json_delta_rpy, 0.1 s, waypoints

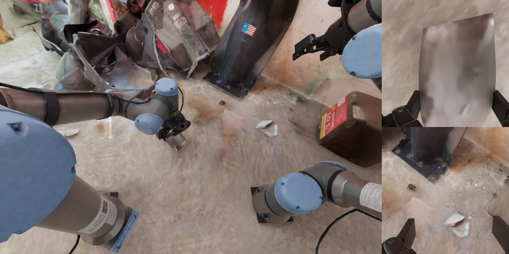R 373 -407 425, 49 1 -87, -1 -100 -2, 88. L 315 62 50, 0 1 -100, -61 79 1, 82. Camera -110 6 749, 56 -5 -83, -4 -100 3

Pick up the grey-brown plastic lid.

{"left": {"position": {"x": 51.2, "y": 83.8, "z": 1.4}, "rotation": {"roll": 5.6, "pitch": 1.4, "yaw": 21.8}, "grip": 0.48}}
